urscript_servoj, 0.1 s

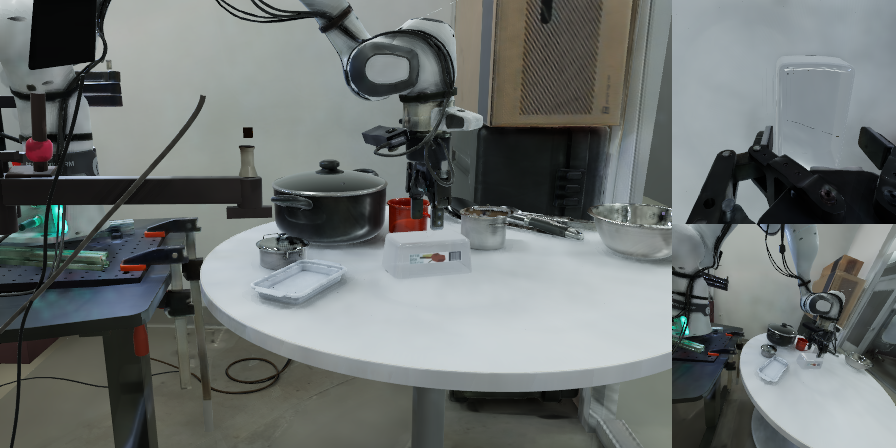R joints -7 37 -1 -108 -3 145 -12, 630 -90 82, 0 -3 -100, -13 99 -3, 82. Camera 341 -1095 346, 12 96 -25, 99 -13 0
servoj([-0.1288, 0.6406, -0.0101, -1.8775, -0.0459, 2.5311, -0.2117])
rq_move(0)

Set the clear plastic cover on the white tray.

servoj([-0.1532, 0.6578, 0.0125, -1.8431, -0.0223, 2.5078, -0.2440])
